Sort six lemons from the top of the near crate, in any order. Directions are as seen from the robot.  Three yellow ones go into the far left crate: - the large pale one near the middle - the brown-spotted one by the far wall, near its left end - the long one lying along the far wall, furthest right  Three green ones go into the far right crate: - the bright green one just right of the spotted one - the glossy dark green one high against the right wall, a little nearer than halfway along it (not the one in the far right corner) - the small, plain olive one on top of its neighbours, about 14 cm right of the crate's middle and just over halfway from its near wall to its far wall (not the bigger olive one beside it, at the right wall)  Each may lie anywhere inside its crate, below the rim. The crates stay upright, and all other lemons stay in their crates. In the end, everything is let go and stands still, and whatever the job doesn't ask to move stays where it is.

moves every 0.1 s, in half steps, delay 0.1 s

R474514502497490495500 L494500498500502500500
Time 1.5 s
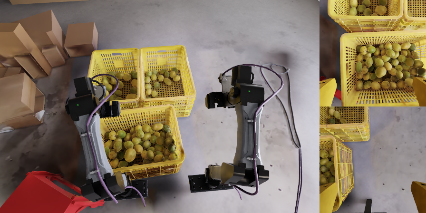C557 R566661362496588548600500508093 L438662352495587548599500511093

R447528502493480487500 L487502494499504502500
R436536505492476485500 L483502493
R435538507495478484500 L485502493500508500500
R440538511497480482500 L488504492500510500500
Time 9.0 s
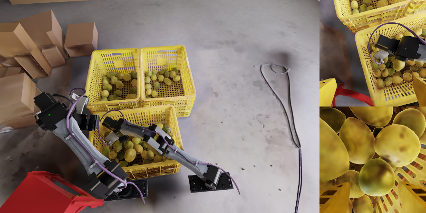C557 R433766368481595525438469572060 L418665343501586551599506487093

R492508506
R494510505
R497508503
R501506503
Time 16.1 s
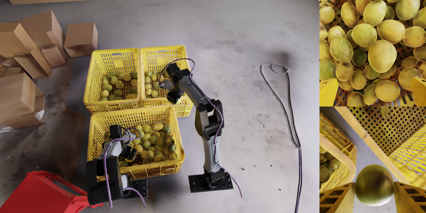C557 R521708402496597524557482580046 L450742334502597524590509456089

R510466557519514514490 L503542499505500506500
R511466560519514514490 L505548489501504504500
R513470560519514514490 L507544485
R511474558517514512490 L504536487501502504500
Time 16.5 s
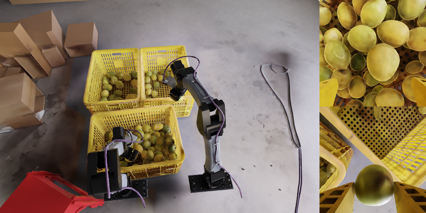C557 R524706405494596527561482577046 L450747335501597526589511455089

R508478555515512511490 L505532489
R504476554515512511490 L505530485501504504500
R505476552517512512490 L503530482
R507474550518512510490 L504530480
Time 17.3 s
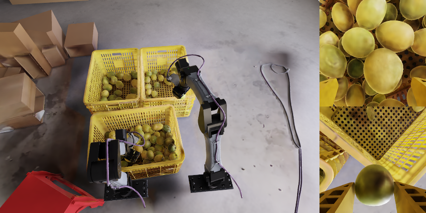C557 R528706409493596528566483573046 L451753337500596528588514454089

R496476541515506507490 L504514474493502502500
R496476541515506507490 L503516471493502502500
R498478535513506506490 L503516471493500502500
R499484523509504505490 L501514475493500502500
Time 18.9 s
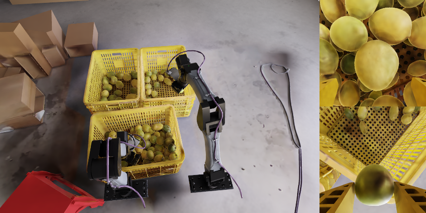C557 R526704420488592537569481570046 L452756332499597523587512452089

R487534550503500511490 L500506521496504499500
R482536553505498512490 L499504529498504499500
R476542564508498515490 L502508528496504499500
R483536547505498512490 L501506523
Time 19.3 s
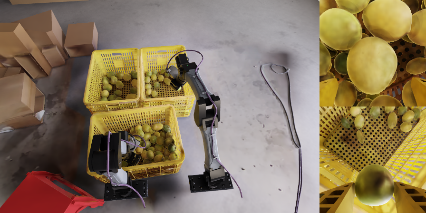C557 R524711429483591539570483569046 L452759332500598518587509451089

R483546541503498511490 L502506520498504499500
R481548542502498513490 L502506521498504499500
R476556551504498516490 L502510521498504499500
R482546538503500511490 L500506521
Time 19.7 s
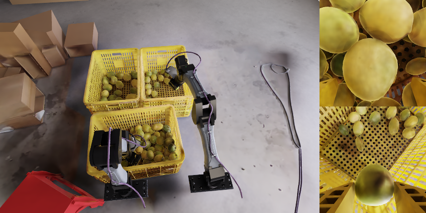C557 R521719436478589540570486570046 L452761332500599514587507450089

R483558528501500511490 L500506521498502499500
R482560524498498512490 L499506523
R477568533502498513490 L500508521498502499500
R484556526501498511490 L499506516
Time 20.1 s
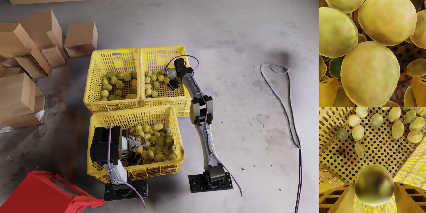C557 R519729441473588540571490570046 L452762332501599512587506450089

R484564512497498510490 L499504516498502499500
R481564507497496510490 L500504519
R479570508497494510490 L500506521498502499500
R481558507498496508490 L499506516
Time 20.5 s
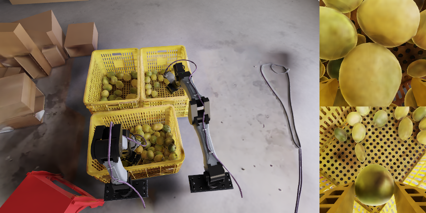C557 R517740443470588537570494571046 L452763332501599511586505450089

R480568496494494506490 L499506516
R479570487492494506490 L500504515498502499500
R475574486491492508490 L499506516
R476556490494494506490 L499504516
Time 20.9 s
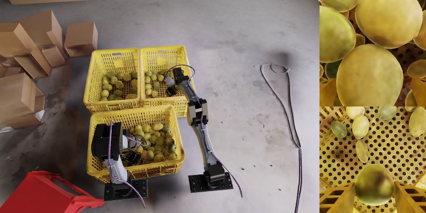C557 R515751443467588534569498572046 L453764333501600509586504450089

R474562484494492506490 L500502515
R472566475492490506490 L500500515
R474554477492492506490 L500500515
R477562474491492503490 L500500515
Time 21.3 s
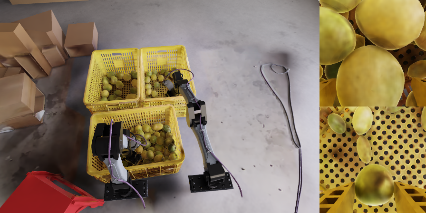C557 R514760442465588531568502573046 L452764333501600509586504450089

R478572468489492503490 L501500511
R480550475491492501490 L501500504
R480526483497492503490
R479508487499492504515 L500500500498502499460
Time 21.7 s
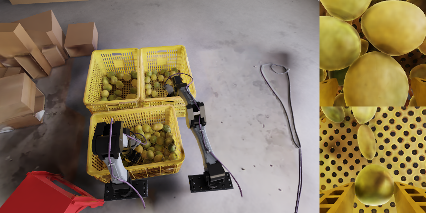C557 R514769439464589527568505573046 L452764335501600510586504450089

R478502489499492502515 L500500500498502499460
R481500486497492501512 L501500498498502499472
R483500486497494501500 L499500502500500500477
R483500486497494501500 L499500502500500500477
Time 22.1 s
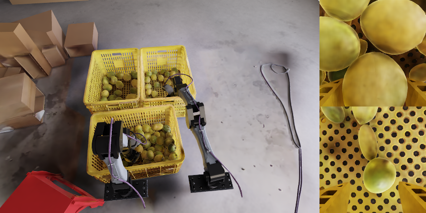C557 R513769439463589527568506574059 L453764335501600509586504449064

R487500488498494499500 L500500500500500500477
R492494493
R498488499
R498462508504500501500 L500498500
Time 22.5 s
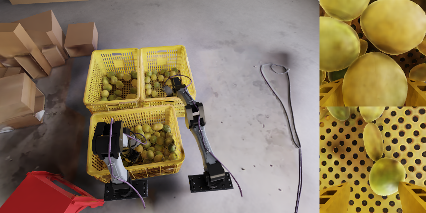C557 R512771438462589525566507575059 L453764335501600509586504449064

R495434517507502504500 L500494500502500501490
R492406525511502505500 L499484497508500500490
R491386531514504509500 L499472496512500502490
R492374531514506509500 L500462492518500501490
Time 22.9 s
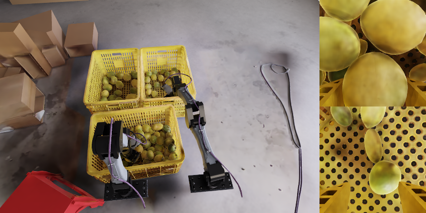C557 R511766439461588528565505575059 L453764335501599510586504449064

R492360525514506509500 L499434491518498501490
R493354517512506508500 L498412487514494502490
R492350498506506506500 L491390501508490502490
R489348480503506503500 L485384508499486502490
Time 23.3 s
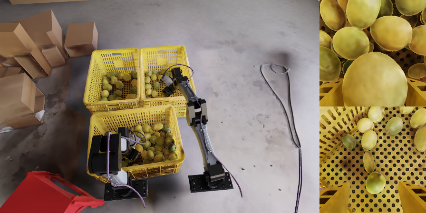C557 R509745444458583537565500576059 L452753337500598522586511450064

R488358450499504497500 L479386527494484500490
R489368427494500492500 L474386542496482501490
R492390405493498483500 L468390549496480501490
R496406396493496477500 L468394551497478501490
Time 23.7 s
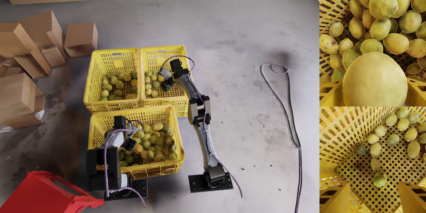C557 R505722438456582538563498578059 L450735346499597524587513453064

R504442392492494472500 L469410545497480501490
R508464400494492471500 L472432537496482499490
R514482408494492471500 L474446532496484499490
R521494439495498475500 L478464516496486499490
